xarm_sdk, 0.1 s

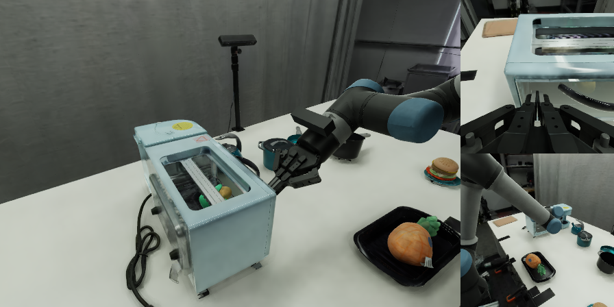R 573 245 176, 7 83 -55, 100 -9 -1, 2. Camera 280 555 508, 71 -48 -51, -57 -82 -2
arm.set_servo_cartesian([573.4, 244.9, 176.3, -179.0, -56.3, 83.8])
arm.set_gripper_position(20)

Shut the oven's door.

arm.set_servo_cartesian([576.0, 252.6, 176.9, -179.4, -56.3, 84.2])
arm.set_gripper_position(19)
